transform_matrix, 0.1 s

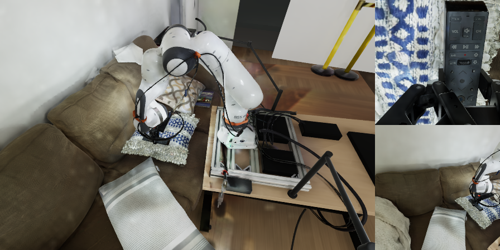R 447 0 170, -7 1 -100, 9 100 1, 45. Camera 107 732 1105, 13 -69 -71, -98 -18 0
matrix: -0.994 0.085 -0.068 0.447 0.085 0.996 0.015 0.000 0.069 0.009 -0.998 0.170; gripper: 0.045

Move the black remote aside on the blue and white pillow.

matrix: -0.992 0.107 -0.070 0.447 0.107 0.994 -0.002 -0.003 0.070 -0.010 -0.998 0.157; gripper: 0.006
